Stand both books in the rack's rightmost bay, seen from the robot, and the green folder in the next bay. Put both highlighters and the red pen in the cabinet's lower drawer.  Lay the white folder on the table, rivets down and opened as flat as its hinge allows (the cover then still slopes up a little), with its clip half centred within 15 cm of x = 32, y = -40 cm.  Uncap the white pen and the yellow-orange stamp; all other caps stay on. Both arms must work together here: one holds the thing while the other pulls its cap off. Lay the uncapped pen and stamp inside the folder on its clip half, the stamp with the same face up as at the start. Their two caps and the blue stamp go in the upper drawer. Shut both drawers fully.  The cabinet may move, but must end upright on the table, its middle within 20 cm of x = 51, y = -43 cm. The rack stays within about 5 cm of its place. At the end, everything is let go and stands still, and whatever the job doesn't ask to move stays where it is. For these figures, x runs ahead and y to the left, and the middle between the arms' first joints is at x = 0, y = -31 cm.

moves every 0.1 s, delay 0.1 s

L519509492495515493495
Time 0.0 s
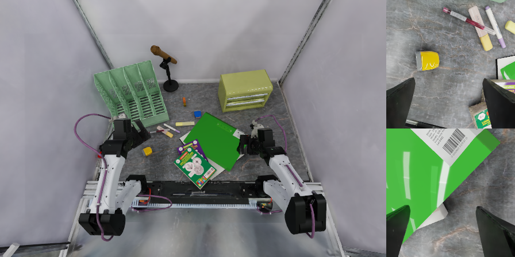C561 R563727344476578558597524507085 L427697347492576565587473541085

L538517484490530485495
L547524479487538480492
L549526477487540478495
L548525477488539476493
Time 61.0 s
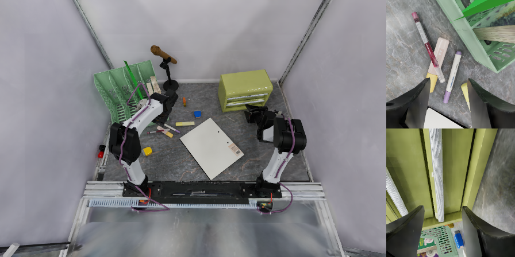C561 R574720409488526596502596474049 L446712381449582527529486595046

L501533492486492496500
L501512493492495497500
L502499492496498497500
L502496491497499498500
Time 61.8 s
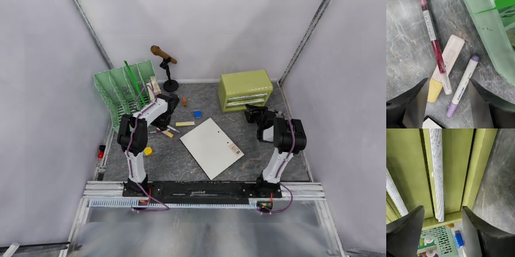C561 R574720409488526596502596474049 L446724380450586512521499598048

L501496497
L500496498
L500496500
L500497501
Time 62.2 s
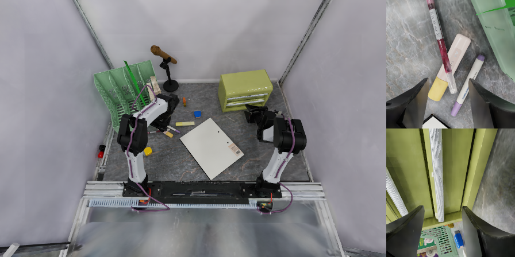C561 R574720409488526596502596474049 L446724379450586509520501598048

L500496502
L500497502
L500498501
hold
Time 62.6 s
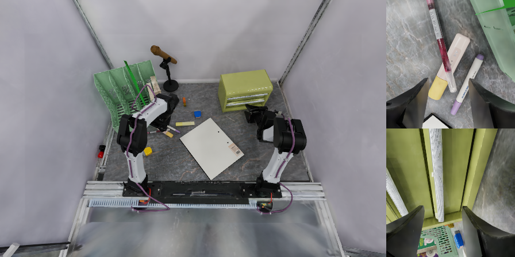C561 R574720409488526596502596474049 L446723379451586510520500598048

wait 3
R499501509
R499503518499500500500
R498501525 L501501504501500500500
R499496529 L503501507503500499500
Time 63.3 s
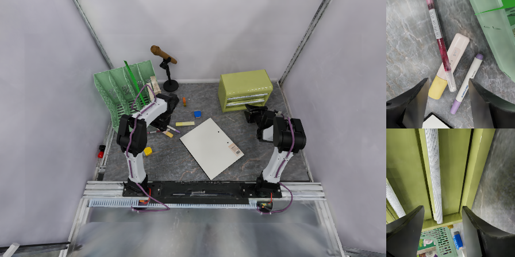C561 R575721410488527595502596473049 L446723379451586510520500598048

R499494523 L502510507503499499500
R497497516 L502517506
R496500510 L501520504
R496501508 L499524498498499501500
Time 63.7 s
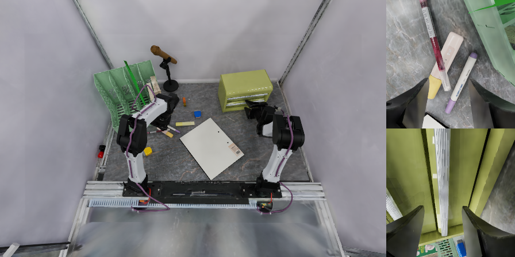C561 R576720416489527596502596473049 L447723381452587513520496598048

R496499509 L498524495497499501500
R497497510 L497524494496499502500
R497496509 L496526492495499502500
R496497508 L497525492495499502500
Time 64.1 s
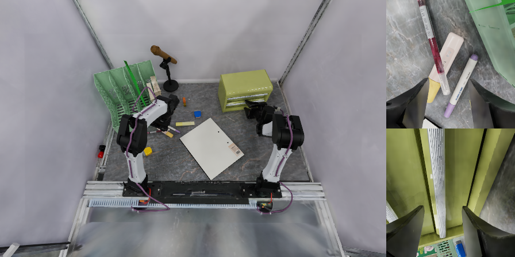C561 R575721417489528595502596472049 L447726381452587514519495598048

R496497508 L497525492494499502500
R496496508502500500479 L497523492494500502500
R496496507502500500479 L497521493495500502500
R497496507502500500484 L498520493495500502500
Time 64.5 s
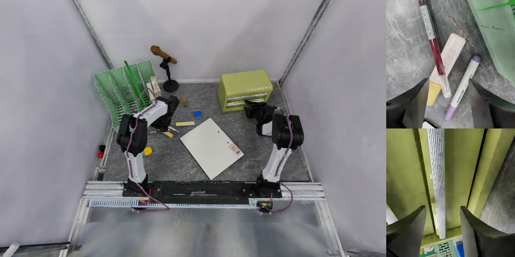C561 R575721417489528595502596472037 L447727380452587514519495598048

R497494507 L498519493495500502500
R497493507 L497518493495500502500
R497493506 L497518493495500502500
R498495504 L497516494495500502500
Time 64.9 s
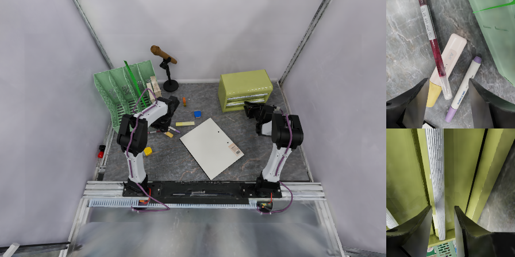C561 R575721418488528595502596472029 L447729380452587513519496598048

R499499504 L499511496496500501500
R500501505 L500504499
R500501505500500501472 L500500500500500500460
R500499503501500501472 L500499500500500500460
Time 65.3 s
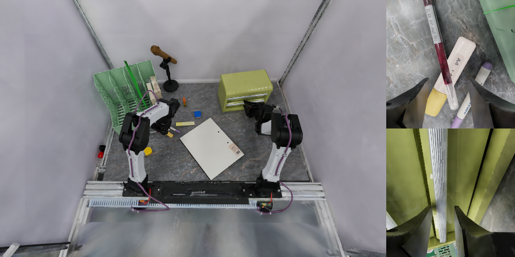C561 R574720419489526596503596474023 L446733379450586509519500598043

R500502500499500501482 L500499500500500500462
R500503499499500501483 L501501500500500500488
R501503499499500501483 L501501500500500499491
R500503499 L501501500500500499491
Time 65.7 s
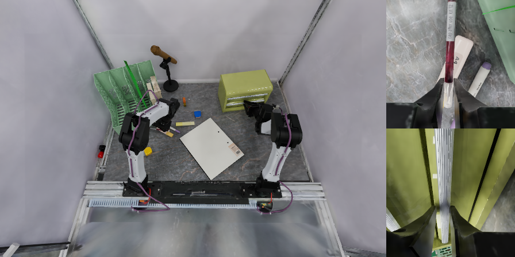C561 R574720420488526596502597474018 L446732379450586510519500598010

R500503499 L501501500500500500491
R500503499
R500503499
R500503499
R500503499
R500503499
R500502499
R500502499
R500502499
R500502499
R501502499
R501502499
R501502499
R501502499
R502500485500500500490
R503498470501499499490
R502498468
R500498460
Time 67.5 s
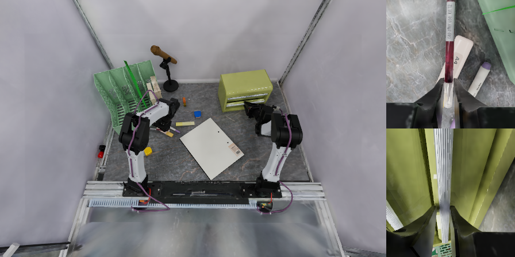C561 R575720417489524596502597476018 L446732379450586510519500598010

R501499457500497499490
R500499461500497499490
R501501459499497499490
R502503458497498500490
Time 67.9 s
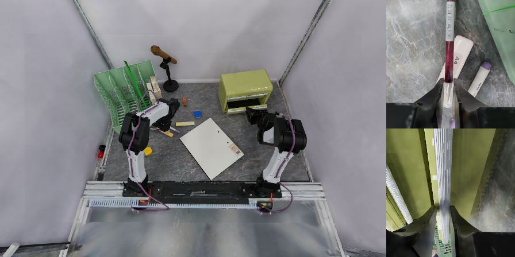C561 R576720406489524596501597476018 L446732379450586510519500598010

R502504461497498500490
R501504466497498499490
R500504473
R500504476 L497500495498500501491
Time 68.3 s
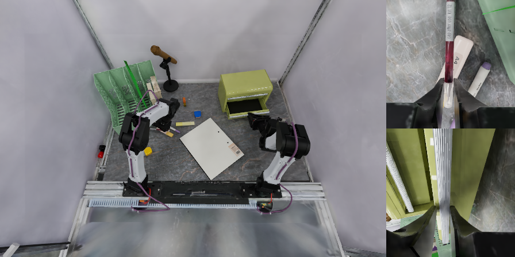C561 R577720397489525596501597475018 L446732379450586510519500598010

R500503477 L495499490495500501491
R499503483 L496488490495500501491
R498503487 L496479490495500501491
R498503490 L497472490495500501491
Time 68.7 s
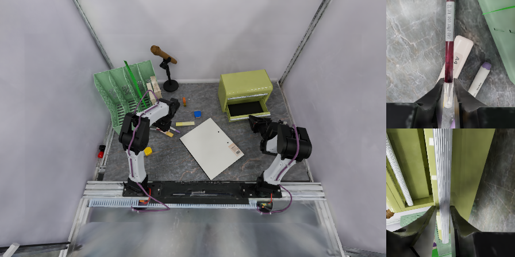C561 R578720393489525596501597475018 L446732378450586509519501598010

R498503491 L497473493497500501491
R498503491498499500525 L499471499501500501491
R498503491498499500525 L499471501
R498503492498499500523 L500469504503501500491
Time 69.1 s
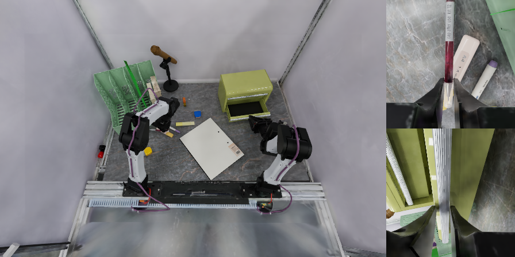C561 R578721391489527596501596473029 L445729376449586505518505598010

R499494499 L500469506504501499491
R500489504505499498500 L499471504504501499491
R501490504505499498500 L499471503504501499491
R501492504504500498500 L500469504505501499491
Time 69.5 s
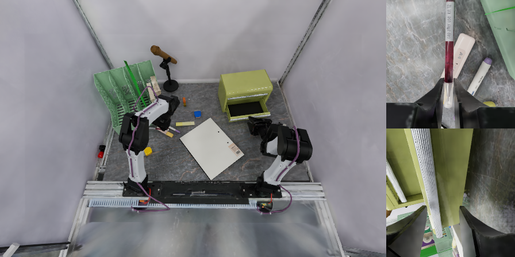C561 R577723389488530595500595470042 L446727377449586505518505598010

R502492504504500498500 L500468505505501499491
R501493504504500499500 L500470504505501499491
R501493504503500499500 L499472503505501499491
R501495503 L499474502504501499491
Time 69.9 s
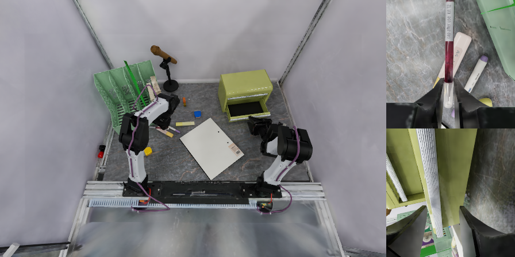C561 R577722390488528595502596472042 L446725378450586506518504598010

R501497502 L499475502504501499491
R501498502 L499474502504501499491
R501498502 L499475502504501499491
R501498502 L499476502504501500491
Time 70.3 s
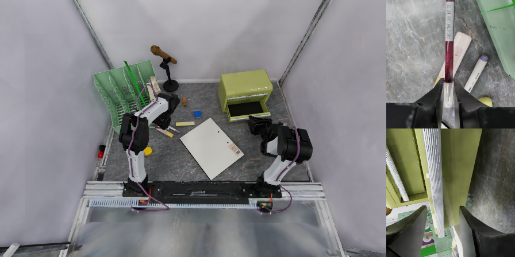C561 R577721390488527595502596473042 L446724378450586506518504598010

L498482501504501500491
L498490500
L498498499
L498503500
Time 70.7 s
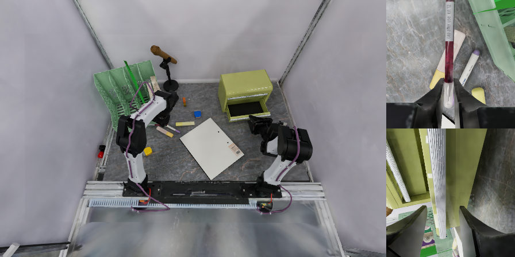C561 R577721390488527596502596473042 L447718379452587510518499598010

L498504500
L498504500
L498504500
L498504500
L499504500
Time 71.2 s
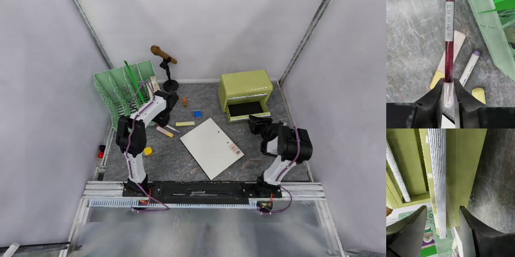C561 R577721390488527596502596473042 L446717379451587510518499598010

L499504500
L500504500
R499502499 L500504500
R499502499 L500504500
R500502499 L520500491497516496491
R500502500 L541496481496533493491
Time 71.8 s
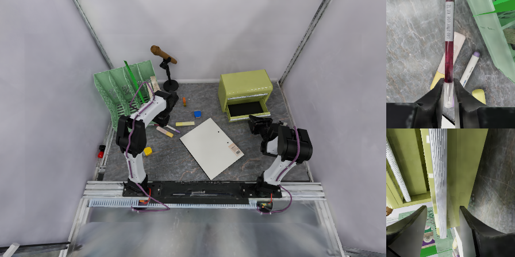C561 R577720390488526596502596474042 L446718378450586510519499598010

R500502500 L550491479495544490491
L553481483496548487491
L544477494497546485491
L537481498496546486491
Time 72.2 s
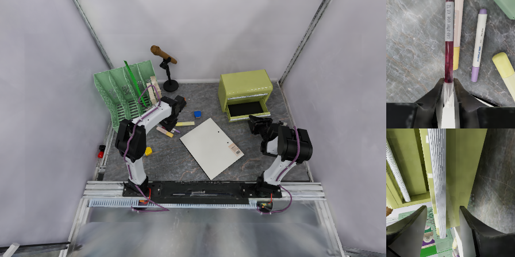C561 R577721390488527596502596473042 L457718372460589521555505583010

L534485500496547487491
L533486501496548487491
L534484504499549486491
L534482506501550485491
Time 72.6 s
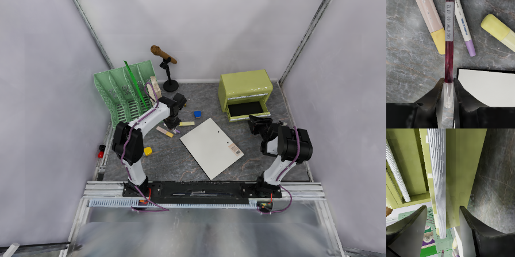C561 R577721390488527596502596473042 L463715371477594527584505554010

L533481509503550485491
L532480511505550485491
R498505498498499501500 L531481512507550485491
R496510496496499501500 L530479514509549484491
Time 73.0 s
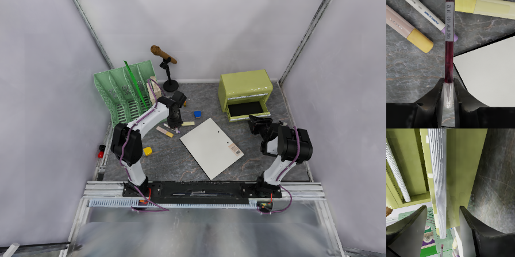C561 R577721390488527596502596473042 L470714372498596529599498511010

R500499486497501501500 L529477515511548484491
R505487476499504500500 L530476515512548483491
R482481471502501499500 L530476516513547483491
R458481472503497499500 L531475517514546483491
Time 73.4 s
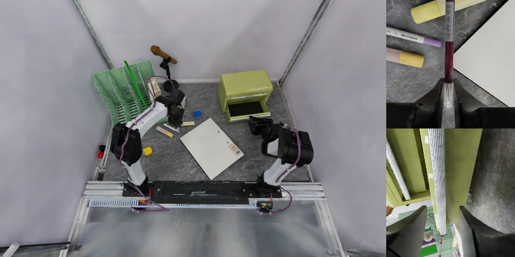C561 R578718387489527596502596473042 L474713374519594528595490469010

R434490480502493500500 L531474518515543483491
R424498484500492501500 L532474518515541483491
R428497490501496502506 L532474520515538483491
R432494493503499503506 L531476520515536484491
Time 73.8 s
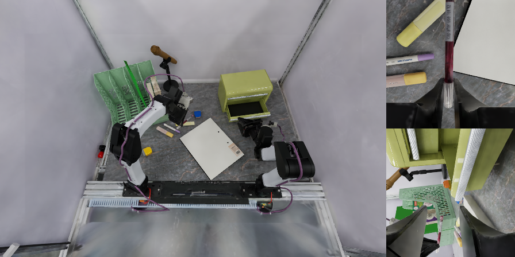C561 R555712381476522594507598479042 L477711376536590523576486436010

R434489498505502504507 L529480519514532485491
R435485504506504505500 L528482517513530485491
R435479510508506506500 L528481516512528485491
R435477510509507507500 L527479516512526485491
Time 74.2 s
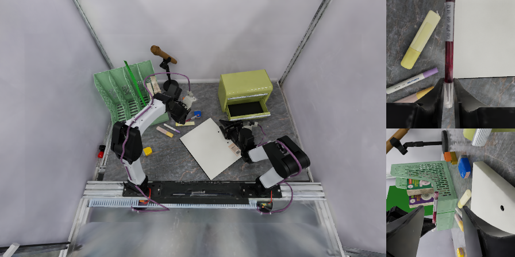C561 R529711378466520592509598482049 L481710378547586518554488417010

R430478506508506508500 L526479516511522486491
R426480502507503509500 L524480514510519487491
R451485502505504508500 L521482512507514488491
R481490504503506506500 L518483510505509489491
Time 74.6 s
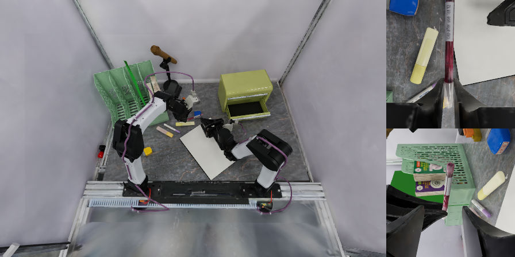C561 R502705378462511592505599490049 L483709381554583515538492408010

R505496505501507504500 L516484508504506490491
R510498505501507503500 L515484507503505490491
R507498504501505503500 L515484507503504490491
R506498503501504503500 L515484507502504490491
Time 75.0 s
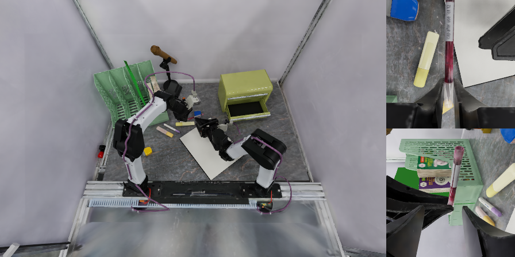C561 R498704378463509592503600492049 L484709382555582514534493406010

R505500502500503502500 L514485506502503491491
R503502501 L512489504502503492491
R502504500 L508494501501502495491
R501505499 L504498499500501497491
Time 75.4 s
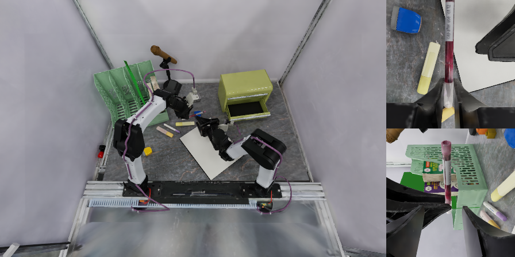C561 R500703379466507594500600493049 L487705384561578515532493405010

R501504499
R500503498
R500503499
R500503499 L498501499
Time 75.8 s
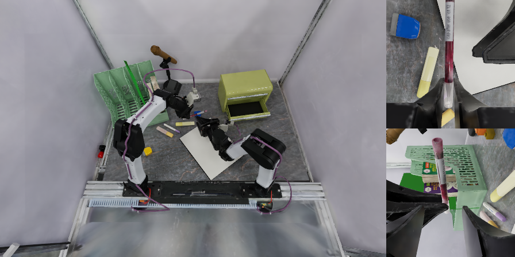C561 R500703379466507594500600492049 L488705384563576514530492405010

R500502499 L498501499
R500502499 L498502499
L499502499
L499501499
L499501499
L499501499
R497502509500499498500 L499501499
R495503516500498497500 L499502499
R493503520500497496500 L499501499
R491498520501497497500 L499501499
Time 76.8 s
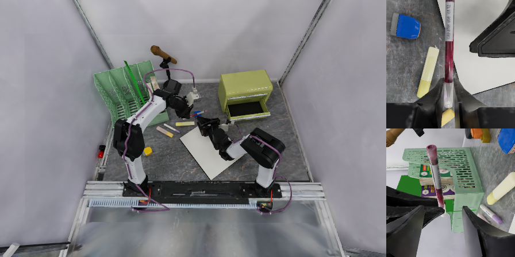C561 R501705382467509594502600491049 L488705384563576514531492405010

R490494516501497497500 L499501499
R491494513501498498500 L499501499
R492495512 L499501499
R493497512 L499501499
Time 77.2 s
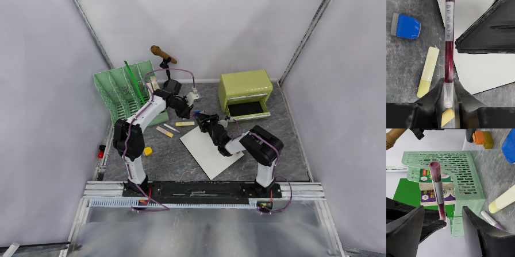C561 R500704386467509594502600492049 L488705384563576514531492405010

R494497512501499498500 L499501499
R494496512 L499501499
R494495510
R494495507
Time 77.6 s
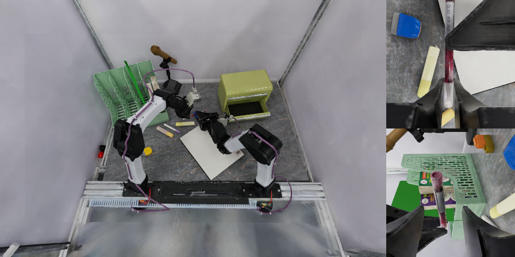C561 R500704389467509594503600492049 L488705384563576515531493405010

R495496505
R495497503
R495496503
R495496503502499499460
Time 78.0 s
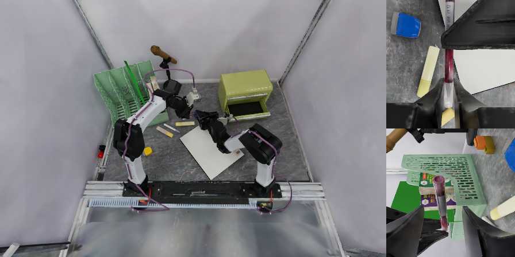C561 R500704390467509594503600492049 L488705384563576514531493405010

R495496503502499499460
R495497503501499499461
R496497502501499500489
R497495501501499501492
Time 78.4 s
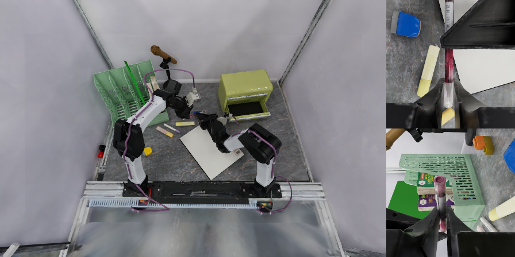C561 R499704391467509594505600492009 L488705384562577515531493405010

R498495501501499501492 L502499498
R499495500501500501492 L502499498
R499495500 L501499499
R499495500
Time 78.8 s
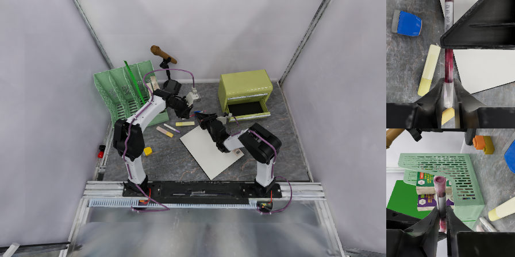C561 R498704391466510594506600492009 L487705384562577515532493405010

R499495500
R500495500 L502500498
R500496500 L502499499
R501495501 L501500499
R500495501
R501496501
R500496500
R500496500
R500496500
R501496501
R501496501
R500496500
R500496500 L500499499500500500526
R500496500 L501499499500500500526
R500496501 L501499499500500500523
R501503499 L500497502
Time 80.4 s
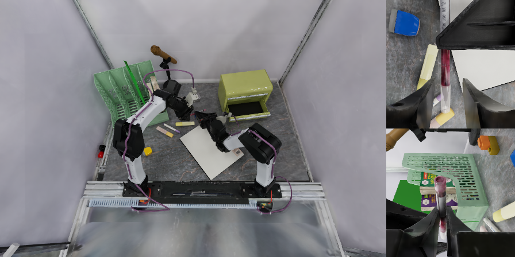C561 R498702391466507594503600494009 L487706383563577514531491405034

R502508498 L497500495498500502500
R502508498 L493502489495501504500
R502508498 L480482496496493504500
R502508499 L469460506500485504500
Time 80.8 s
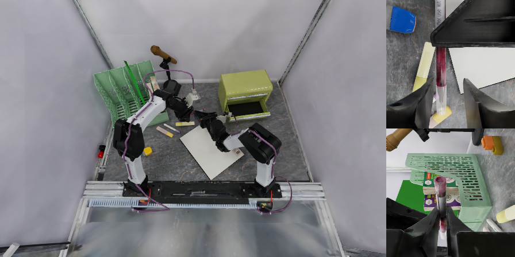C561 R498701392466506594503600495009 L486706381562578511532488406035

R501521496493498495492 L464462510500472506500
R500534493489497491492 L461472509499462509500
R520533497484498488492 L464493503496456511500
R541527501480500486492 L466512500492452512500
